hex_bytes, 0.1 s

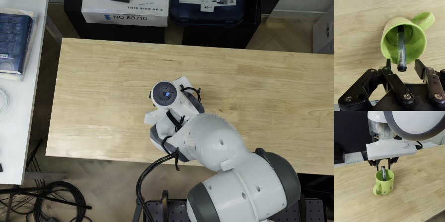R 10 1225 284, 5 98 17, -97 0 24, 51. Camera 1340, 0 98 19, 100 0 0

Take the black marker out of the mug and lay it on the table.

800800800806803813DD8
